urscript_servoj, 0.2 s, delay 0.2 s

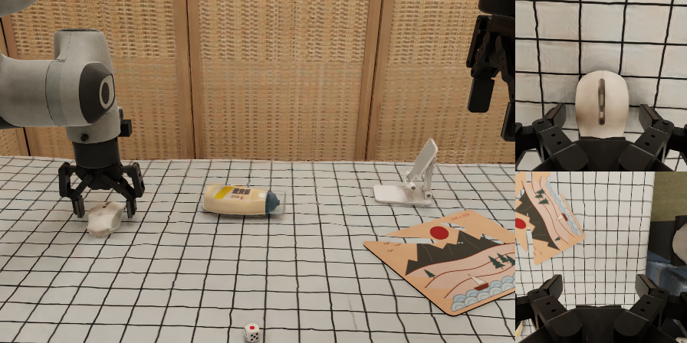R joints -1 -40 0 -154 1 112 46, 326 -252 309, -3 2 -100, -100 3 3, 85. L joints 3 37 0 -110 1 147 -43, 618 279 19, -1 0 -100, 0 -100 0, 85. Camera -164 -2 486, 90 0 -44, 0 -100 0
servoj([-0.0159, -0.6999, -0.0016, -2.6864, 0.0135, 1.9603, 0.7970]) # right
rq_move(0) # right
servoj([0.0515, 0.6411, -0.0048, -1.9278, 0.0103, 2.5628, -0.7507]) # left
rq_move(0) # left

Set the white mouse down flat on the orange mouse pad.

rq_move(135) # left
